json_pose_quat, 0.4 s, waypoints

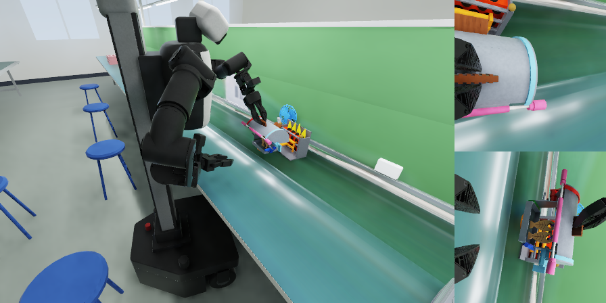R 155 -126 99, 86 41 -29, 45 -89 7, 40. L 381 8 210, 28 -54 -79, -96 -15 -24, 16. Camera -78 -940 647, 23 83 -51, 96 -27 0
{"right": {"position": [0.155, -0.126, 0.099], "rotation": [0.111, -0.777, -0.205, -0.585], "gripper": 0.040}, "left": {"position": [0.381, 0.008, 0.210], "rotation": [0.110, 0.695, -0.642, 0.304], "gripper": 0.016}}

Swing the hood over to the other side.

{"right": {"gripper": 0.041}, "left": {"position": [0.391, 0.009, 0.215], "rotation": [0.106, 0.719, -0.641, 0.245], "gripper": 0.015}}
